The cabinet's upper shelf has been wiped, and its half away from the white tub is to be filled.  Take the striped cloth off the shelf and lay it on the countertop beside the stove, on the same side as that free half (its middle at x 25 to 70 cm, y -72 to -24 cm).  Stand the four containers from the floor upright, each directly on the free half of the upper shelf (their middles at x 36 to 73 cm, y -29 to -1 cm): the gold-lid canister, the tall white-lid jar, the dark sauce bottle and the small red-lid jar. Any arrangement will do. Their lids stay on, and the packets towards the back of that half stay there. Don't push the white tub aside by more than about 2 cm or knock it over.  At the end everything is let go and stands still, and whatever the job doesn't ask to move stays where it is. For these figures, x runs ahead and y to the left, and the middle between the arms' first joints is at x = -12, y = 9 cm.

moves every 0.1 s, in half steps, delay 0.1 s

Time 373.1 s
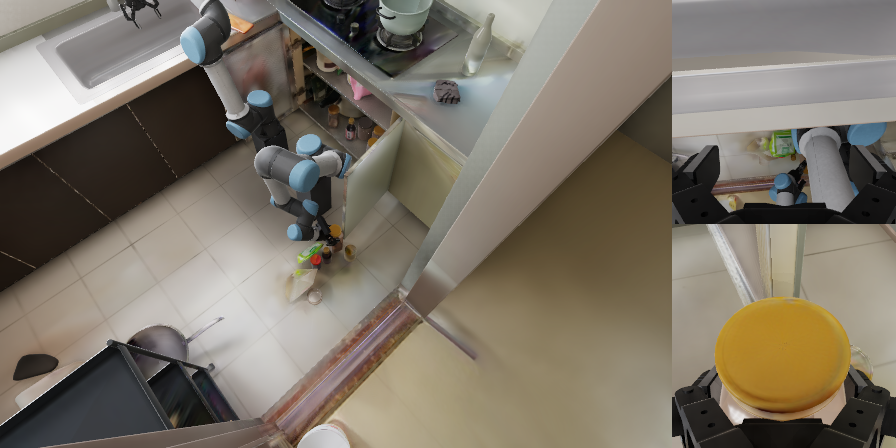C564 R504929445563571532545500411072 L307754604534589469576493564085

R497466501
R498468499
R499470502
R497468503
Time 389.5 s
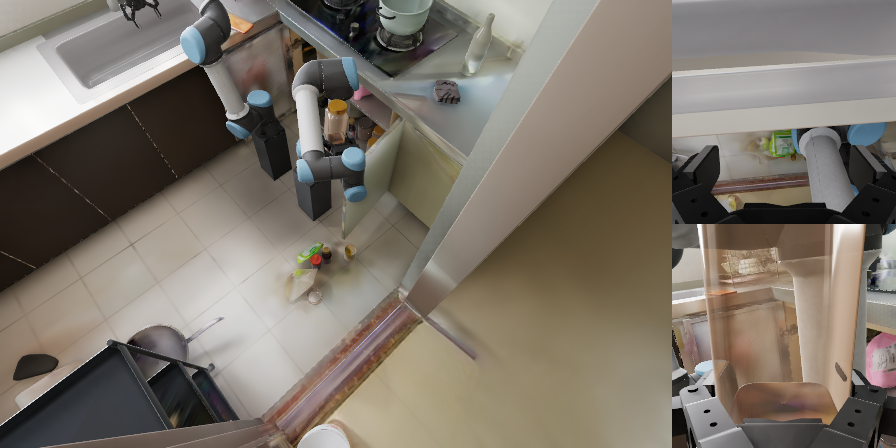C564 R502772491465512593593511534069 L307754604534589469576493564085

R485446662486468496490
R482470599491480496490
R491488544496492498490
R498498510
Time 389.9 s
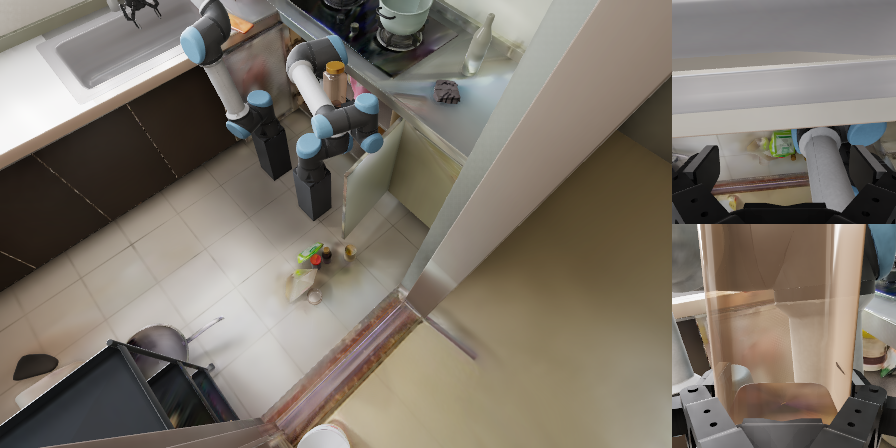C564 R500765513452519585587512547069 L307754604534589469576493564085

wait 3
R503504503
R511518516499498497490
R521536536497494497490
R531558558496490494490
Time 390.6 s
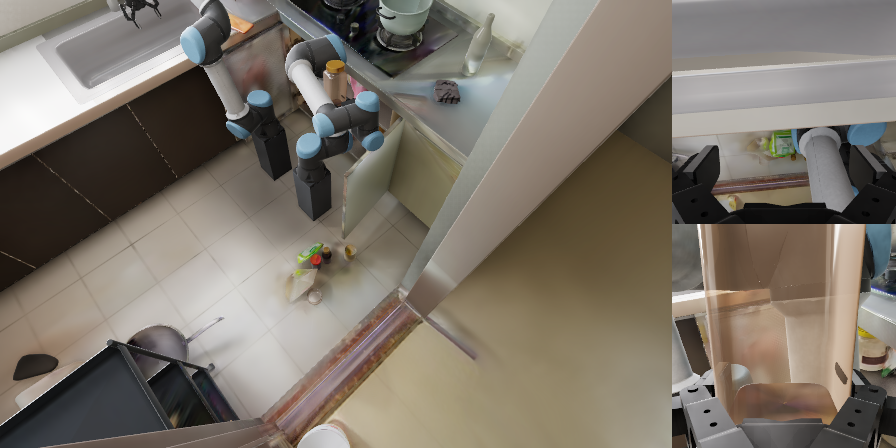C564 R502768516451520585587512548069 L307754604534589469576493564085

R533574578497488492490
R531588597498486490490
R523598615499484488490
R513608628499482487490
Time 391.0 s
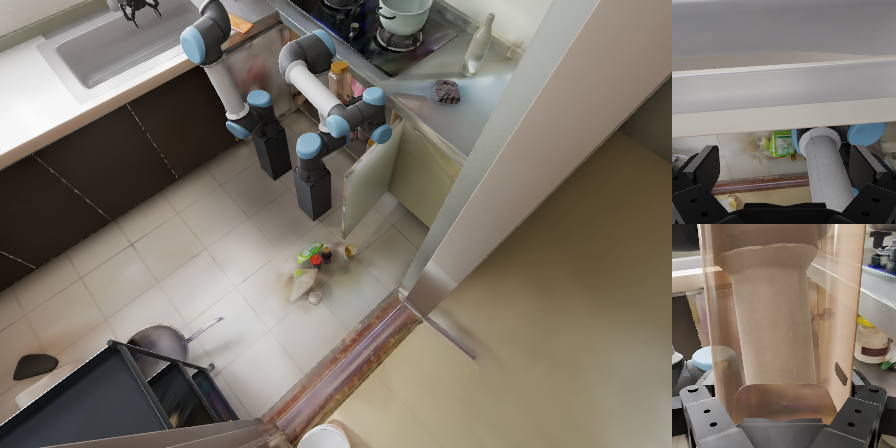C564 R507783532445524580583508555069 L307754604534589469576493564085

R495612638500480485490
R478614643501480483490
R457612645503480484490
R440608640507480484490
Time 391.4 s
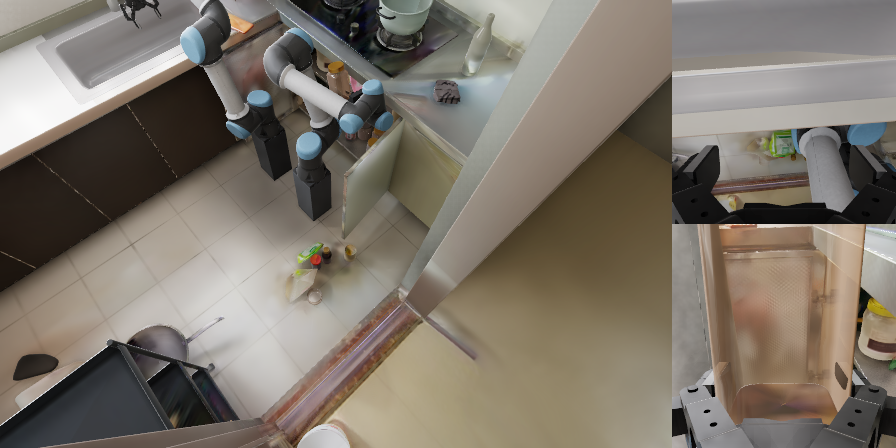C564 R504804558438529573576499565069 L307754604534589469576493564085

R423602628508480486490
R413592610510480487490
R410582593509482489490
R414570575509486489490
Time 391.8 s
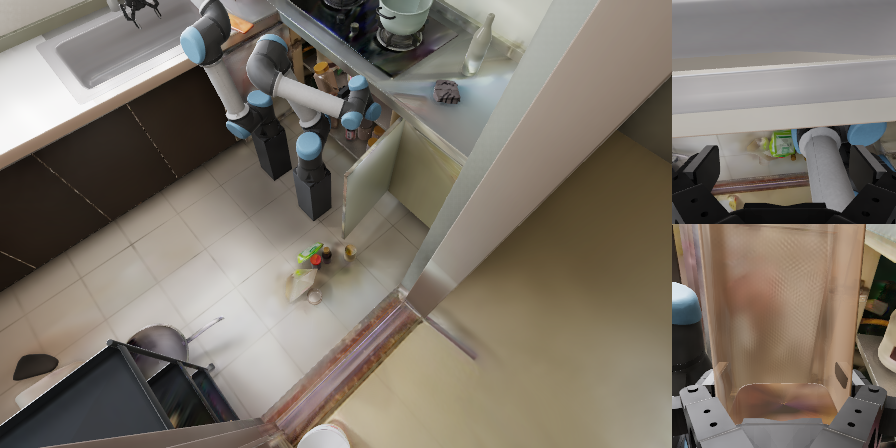C564 R489821580432530566567489574069 L307754604534589469576493564085

R422556557508488493490
R438540540507490494490
R462524522503494497490
R483512510
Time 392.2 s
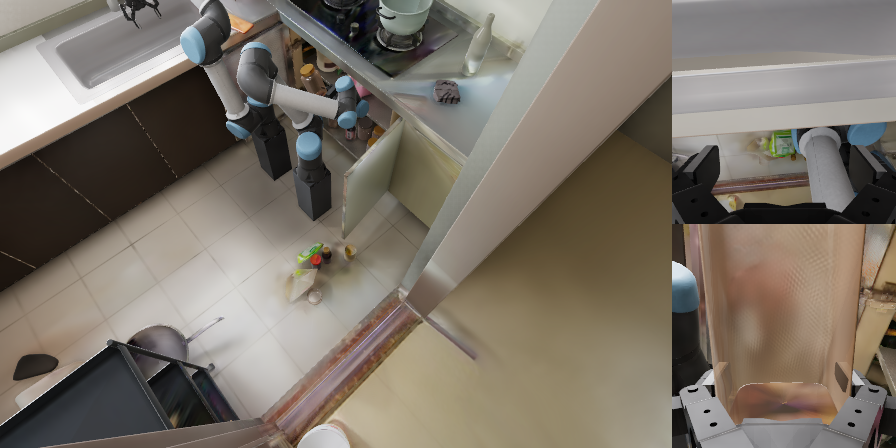C564 R477830588428530563561483577069 L307754604534589469576493564085

R497504503
hold
hold
hold
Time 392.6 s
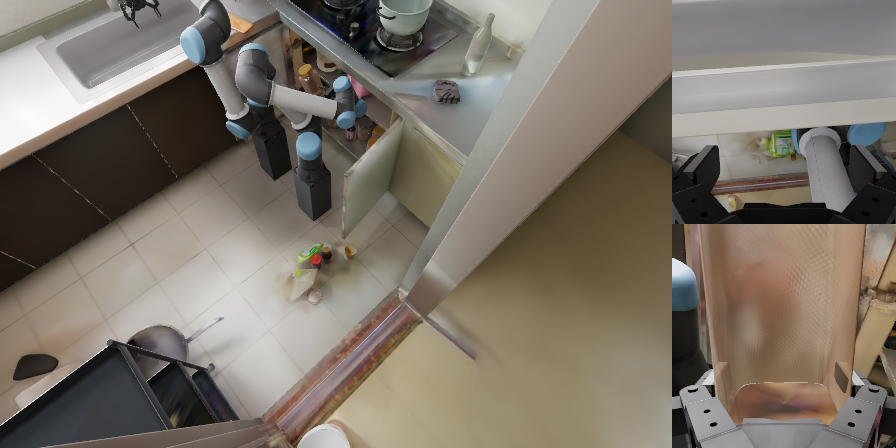C564 R477830588429530563561483577069 L307754604534589469576493564085

R512508508502506501490
R541528525507526508490
R583552544512550516490
R619574553518574523490
R638584549521586527490
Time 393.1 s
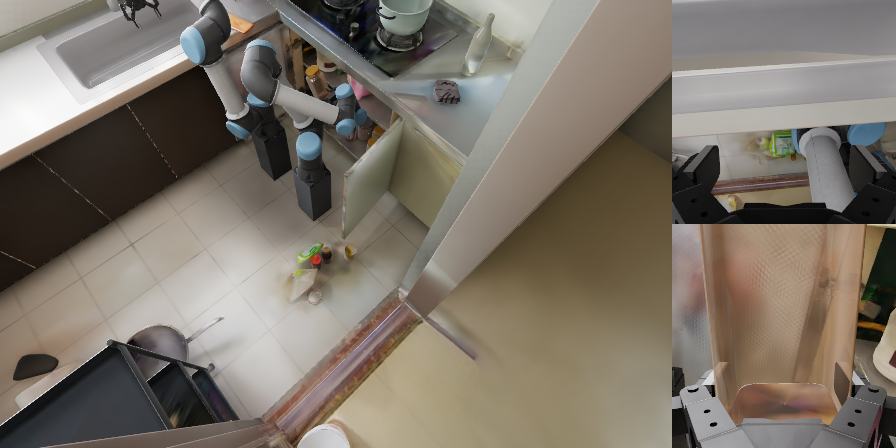C564 R489838595446520581580485557068 L307754604534589469576493564085

R641584532521590527490
R630574514517584525490
R603558500513570521490
R565536496507548514490
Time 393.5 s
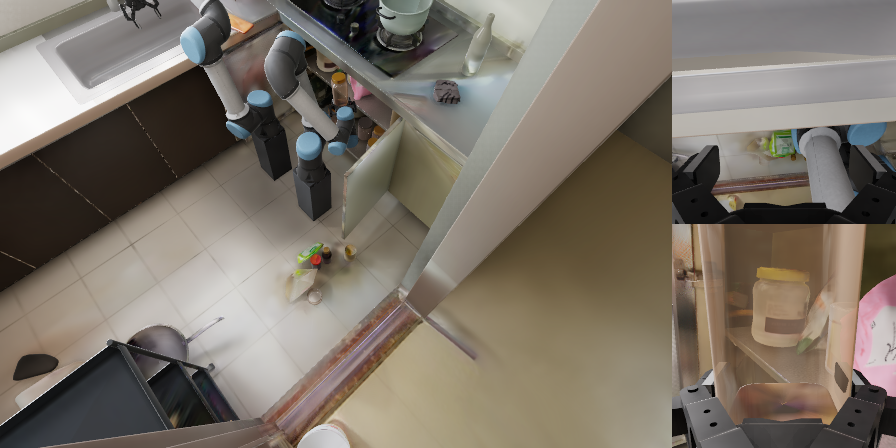C564 R512852599494505600600496506069 L307754604534589469576493564085

R528516497504522506490
R507504499
hold
hold
